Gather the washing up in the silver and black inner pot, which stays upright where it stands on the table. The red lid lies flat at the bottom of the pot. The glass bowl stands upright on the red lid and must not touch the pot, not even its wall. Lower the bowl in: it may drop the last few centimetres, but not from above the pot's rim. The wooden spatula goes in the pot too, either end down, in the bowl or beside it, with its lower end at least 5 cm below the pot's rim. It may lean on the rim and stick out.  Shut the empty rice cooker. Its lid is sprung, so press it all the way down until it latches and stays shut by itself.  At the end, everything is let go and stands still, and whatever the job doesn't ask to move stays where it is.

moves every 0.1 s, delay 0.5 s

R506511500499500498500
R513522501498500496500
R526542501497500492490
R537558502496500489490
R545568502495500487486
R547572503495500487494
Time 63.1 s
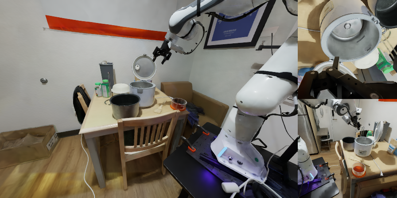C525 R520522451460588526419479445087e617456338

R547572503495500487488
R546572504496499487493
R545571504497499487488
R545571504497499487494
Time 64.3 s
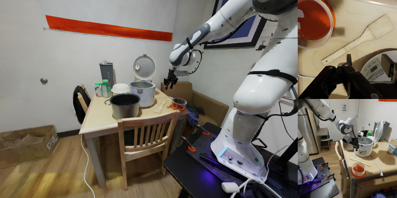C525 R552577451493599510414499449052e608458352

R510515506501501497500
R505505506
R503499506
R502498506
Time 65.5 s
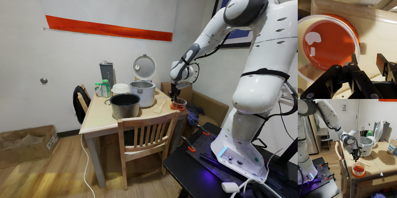C525 R567602453508600504415509448038e600463367

hold
R501509502
R503518505
R504528505
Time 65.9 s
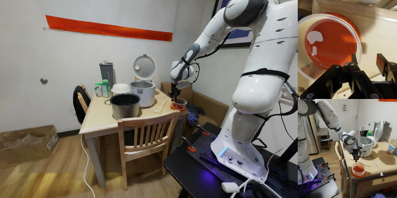C525 R567602453508600505415510449038e600463367

R504535504
R503532503
R502526503
R501516503
R500507503
R499502503
R499500503
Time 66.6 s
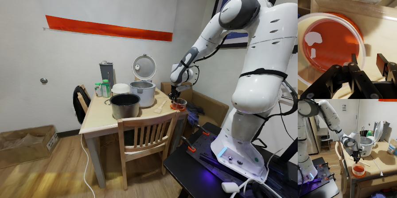C525 R568608454508600505415510449038e598465371

R499500502
hold
hold
hold
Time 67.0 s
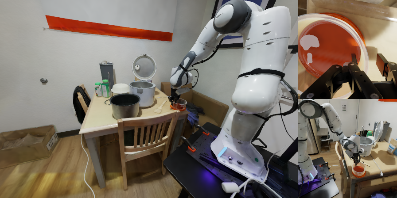C525 R569614454509600505415510449038e596468374

R500502500499499500462
R500502500499499500462
R500502500500499500465
R500501499500500500474
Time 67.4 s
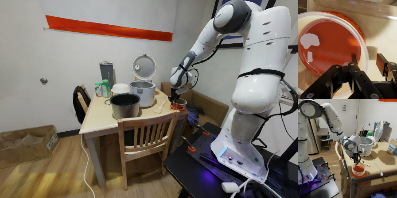C525 R569613455508599505415510449038e596468374

R500500499500500500484
R499500499500500501493
R499499499500500501495
R499499499500500501495
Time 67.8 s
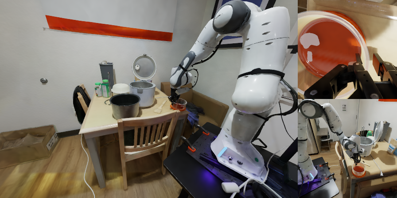C525 R569614455509599505415510448021e596468375

R497485498500500500495
R496471496
R476466481500493500495
R456462466500487500495
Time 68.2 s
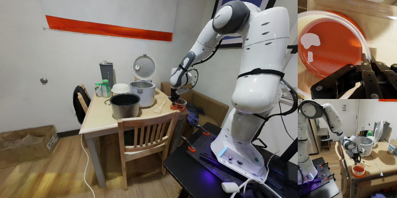C525 R569614455509599505415510448005e596468375

R439468450500482500495
R432477439500479500495
R434484435500478499495
R438487437500478498495
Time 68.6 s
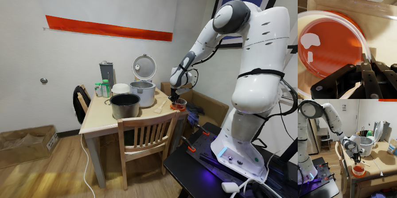C525 R568613455509600505415510448005e596468374

R440488441501479498495
R440488444502479498495
R439488445502479498495
R438488446502480498495
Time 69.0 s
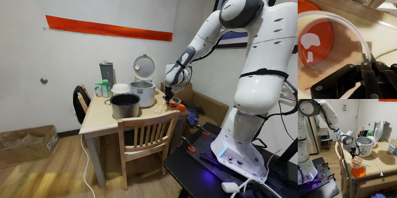C525 R549608443506600506425508434005e595465367

R439489451502481498495
R441490456502482498495
R454497469502487498495
R466503479502491498495
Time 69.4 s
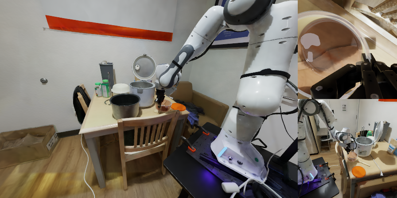C525 R529608425504600506443507418005e591464362

R482510492502495497495
R491515500502498497495
R495515504503500498495
R496512505503501499495
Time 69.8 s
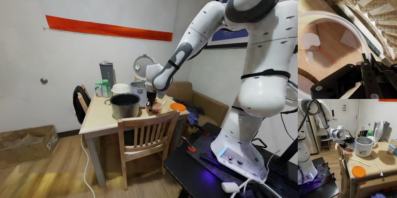C525 R510607408502600507462507408005e586465359

R495508506503501500495
R495505506503501501495
R495501506503501501494
R497500504503501500494
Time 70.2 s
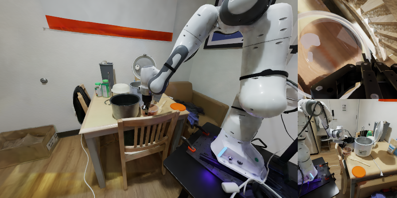C525 R505611403503600506469507405006e581467360

R497500503503502500494
R497500503503502500495
R497499503
R498499503
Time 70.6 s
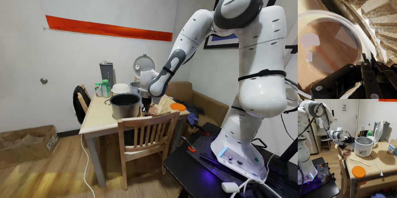C525 R504615403503600507469507405006e579469363

R498498502502501500531
R498497502501500500531
R499498501501500500529
R501499500500500500519
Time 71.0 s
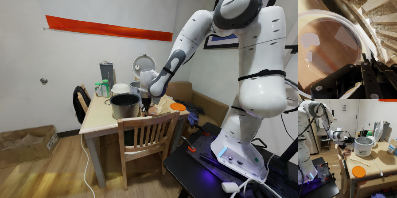C525 R504615403503600507469508405006e578470363

R502500499500500500511
R503500498
R502500498
R502500498
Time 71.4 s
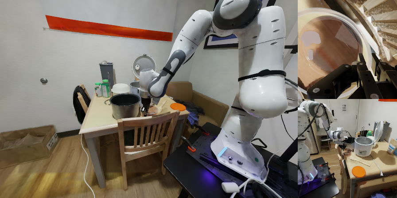C525 R503615404503600509468510406021e578470362

R502500498
R502500498
R502500498
R502500499
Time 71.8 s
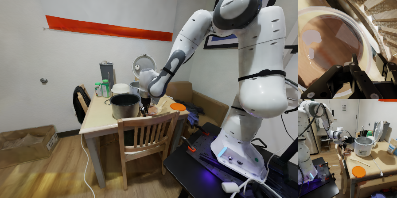C525 R503615404503600509468510406036e578470362

hold
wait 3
R500484500
R501469500
R513451506
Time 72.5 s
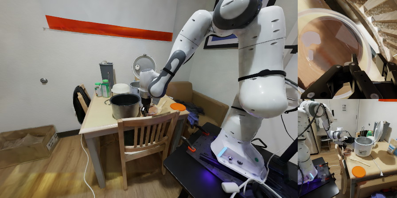C525 R503615404503600509468510406036e578469362

R528439511498500499500
R551450521496500499494
R570466530496499499494
R583485535495499499492
R587497537495499499500
R584506537495499500494
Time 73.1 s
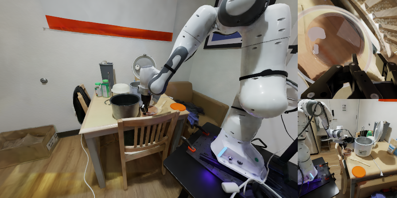C525 R503608406501599511467511406036e582467360

R579510537495498501500
R574517537496498502500
R571522537496498502500
R569528538496498502500
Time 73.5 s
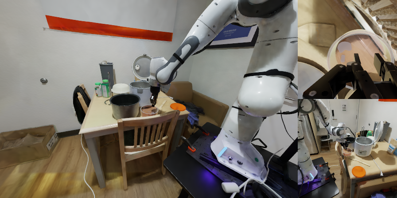C525 R525598418502600508466509406027e595461355

R567533539496498502500
R561536539497498502500
R557537538497498502500
R541531531497499502500
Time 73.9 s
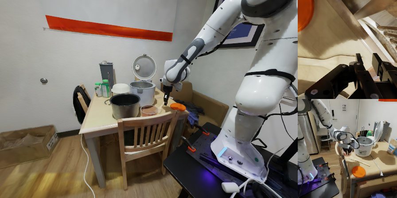C525 R547601429503600505466506406023e601460356

R527524526498499501500
R511515519
R501509514
R496506510
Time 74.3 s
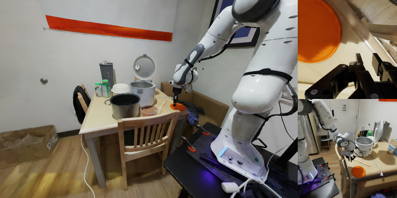C525 R569608439501600502466503406023e603461362

R496504509
R496504509
R496504507
R497504505
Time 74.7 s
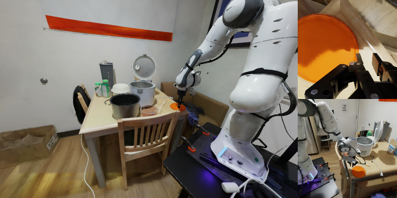C525 R579614444501600501466501406023e603464369

R498503502
hold
hold
R501498499
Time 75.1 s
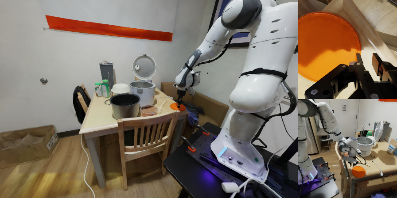C525 R578614446501600501467501406023e602464370

R501498499
R501498499
R500498498
R500498498
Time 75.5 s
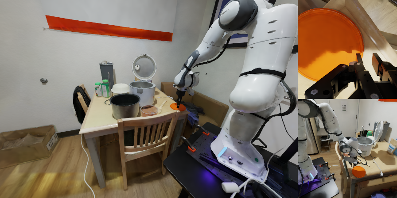C525 R578616447500600500467500405023e601465372

R500498498
R500498498
R500498498
R501508498
R501518498
R501524498
R501529500
R501527501
R501524502
R500517503
